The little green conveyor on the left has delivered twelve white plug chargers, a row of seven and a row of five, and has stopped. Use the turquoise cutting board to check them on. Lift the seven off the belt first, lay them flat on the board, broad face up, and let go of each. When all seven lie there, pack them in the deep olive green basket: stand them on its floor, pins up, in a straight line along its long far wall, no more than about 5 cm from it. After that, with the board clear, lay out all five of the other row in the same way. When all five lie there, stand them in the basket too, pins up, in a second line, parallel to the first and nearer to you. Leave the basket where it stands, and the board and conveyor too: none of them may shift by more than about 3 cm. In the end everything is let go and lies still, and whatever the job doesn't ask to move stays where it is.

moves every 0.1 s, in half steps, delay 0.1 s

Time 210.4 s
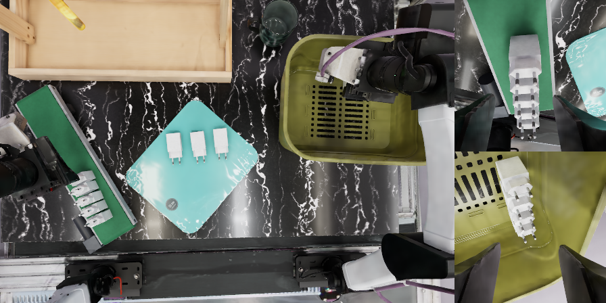C588 R579644296507592539509460591056 L415653235504600509592493539056

R392440503545524535500
R397448506543524536500
R410460512538522535500
R412470509536522535500
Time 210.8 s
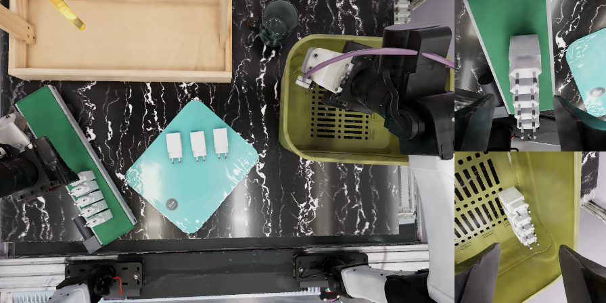C588 R564634292499584554522447582056 L415653235504600509592493539056

R412472509536522535500
R414474509536522533500
R410476508536522535500
R408480508538524535500
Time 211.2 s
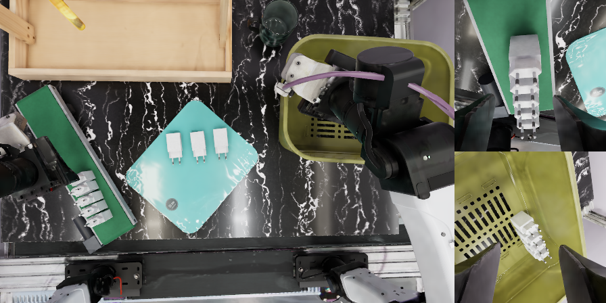C588 R552631288492577564534442574056 L415653235504600509592493539056

R416486510536524533500
R414494509536526535500
R414500509537526539500
R422504509535526539500
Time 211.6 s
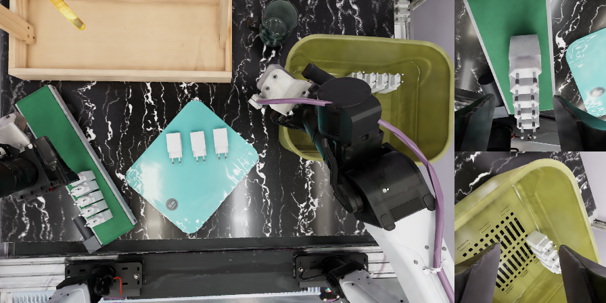C588 R540632284489568572546439565056 L415653235504600509592493539056

R420510507534526542500
R420512509534528544500
R422518507534528544500
R423526503534526544500
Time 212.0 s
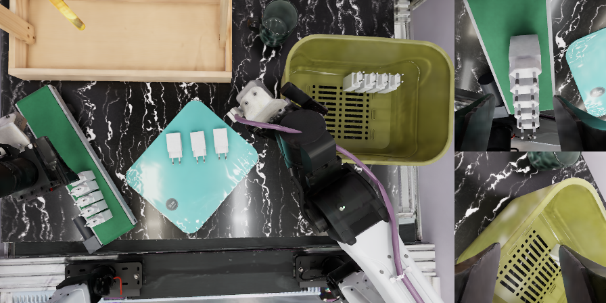C588 R529639280487560579558440555056 L415653235504600509592493539056

R425528502535526546500
R429528501533528548500
R431526501534528550500
R430530499532528550500
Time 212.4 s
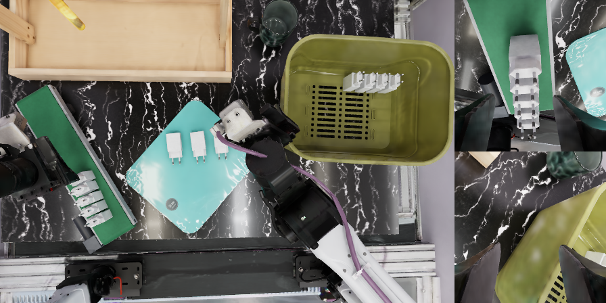C588 R520647275486551585570445545056 L415653235504600509592493539056

R434542498529526549500
R437556493525526550500
R440568489523526550500
R448562489523526548500
